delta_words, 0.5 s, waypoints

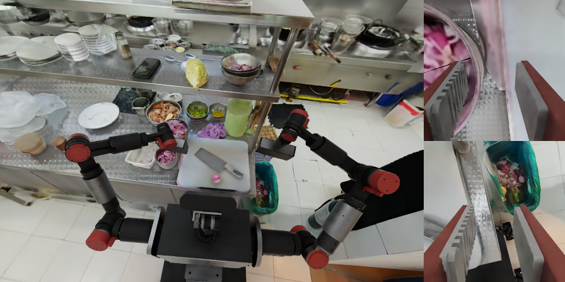R 295 695 463, 11 93 35, 95 1 -32, 23. L -165 802 541, 4 97 25, 98 1 -21, 30. Camera 920, 3 79 62, 100 -3 0

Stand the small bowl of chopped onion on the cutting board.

R right 2 down 2 away 1 tipaway 0 close 1 L left 12 down 7 away 2 ccw 3 tipright 1 close 1
